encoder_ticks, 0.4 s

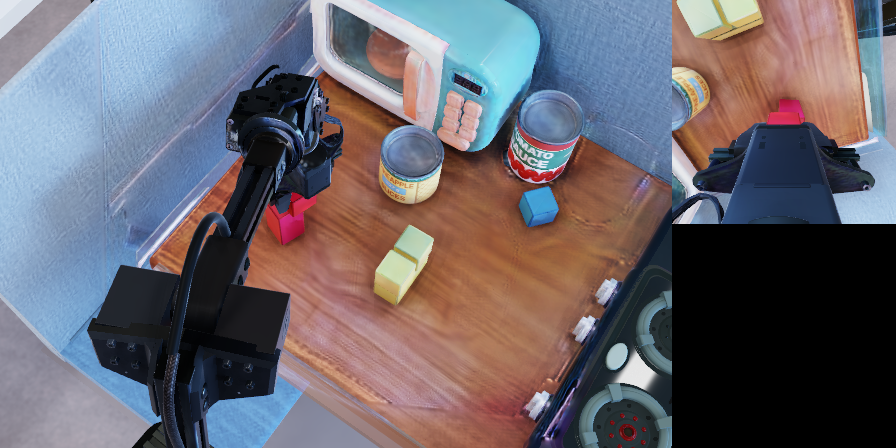R joints 27 16 10 1 65 132, 301 156 95, -3 -1 -100, -96 27 2, 29. Camera 6 -122 848, 35 27 -90, 62 -79 0
2360,2225,2160,2063,2785,3547,29

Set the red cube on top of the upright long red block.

2381,2225,2172,2064,2766,3585,0
